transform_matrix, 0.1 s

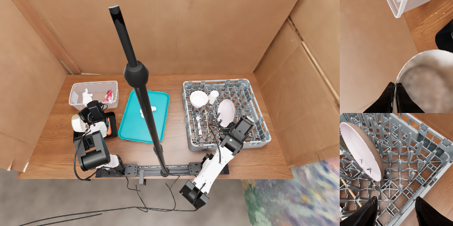R 159 -395 240, 52 -49 -70, -68 -73 0, 39. L 299 484 183, 34 88 -32, -40 -18 -90, 5. Camera -158 -20 1018, 48 -3 -88, -3 -100 1
right matrix: 0.515 -0.680 0.522 0.159 -0.475 -0.733 -0.486 -0.395 0.713 0.003 -0.701 0.240; gripper: 0.039
left matrix: 0.852 -0.398 0.341 0.299 -0.436 -0.175 0.883 0.484 -0.291 -0.901 -0.323 0.183; gripper: 0.005

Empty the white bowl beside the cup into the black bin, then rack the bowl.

right matrix: 0.517 -0.680 0.520 0.159 -0.474 -0.733 -0.487 -0.395 0.713 0.005 -0.701 0.240; gripper: 0.040
left matrix: 0.873 -0.266 0.408 0.308 -0.476 -0.294 0.829 0.436 -0.101 -0.918 -0.383 0.222; gripper: 0.000
